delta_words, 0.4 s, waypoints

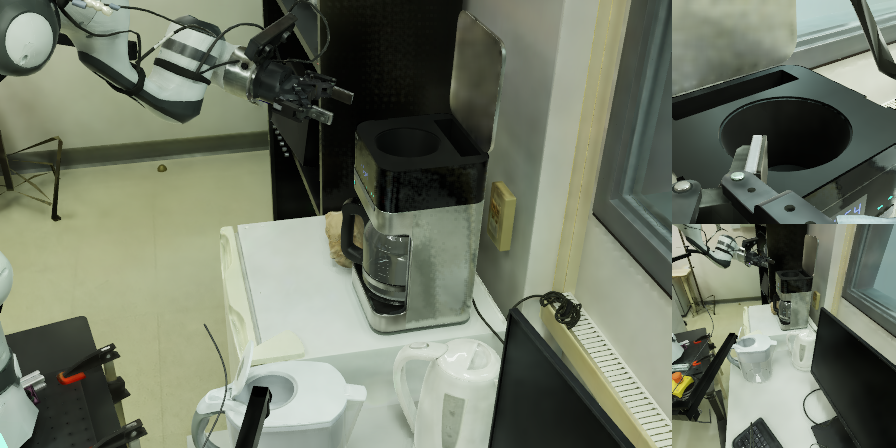R 11 596 1324, 90 18 -40, -41 2 -91, 84. Camera 1005, 0 53 85, 100 0 0

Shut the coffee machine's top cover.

R right 33 up 37 away 45 tipnear 3 ccw 3 tipright 3 close 1
